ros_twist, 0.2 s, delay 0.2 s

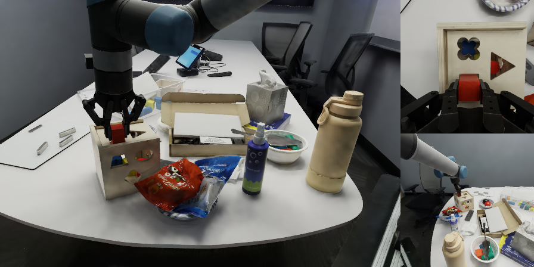R 618 285 160, 14 -4 -99, -35 -94 -1, 26. Camera 104 578 429, 59 -68 -43, -74 -67 4

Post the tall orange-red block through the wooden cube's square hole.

twist: {linear: {x: 0.000, y: 0.000, z: 0.000}, angular: {x: 0.00, y: 0.00, z: 0.00}}
gripper: {position: 0.041}
